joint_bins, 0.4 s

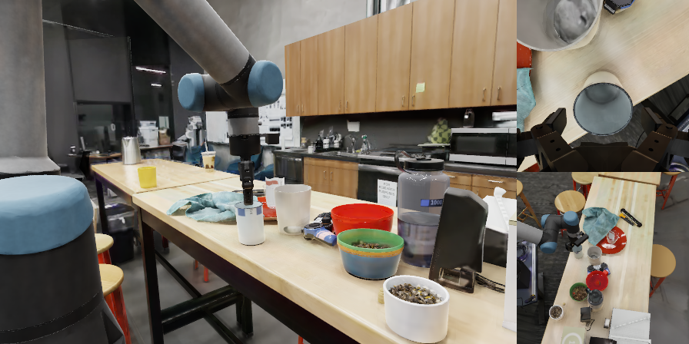R joints -186 -84 121 -127 -90 42, 465 87 112, 0 0 -100, -75 -67 0, 85. Camera -105 -403 291, 77 61 -15, 62 -79 -5

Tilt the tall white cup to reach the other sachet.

128 128 128 128 128 128 254
